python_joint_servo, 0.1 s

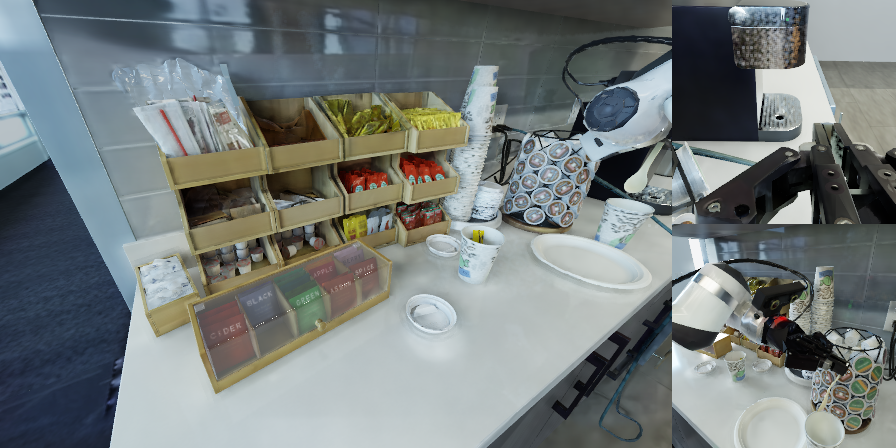R joints -6 -2 -31 -138 -96 113 -45, 299 -498 289, -29 -93 -22, -96 29 1, 9. Camera 378 476 418, 63 -62 -47, -71 -71 -2
arm.servo_j([-0.110, -0.040, -0.546, -2.414, -1.682, 1.971, -0.787])
arm.gripper.move(0.009)

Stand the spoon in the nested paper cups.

arm.servo_j([-0.164, -0.070, -0.602, -2.446, -1.836, 2.125, -0.763])
arm.gripper.move(0.000)
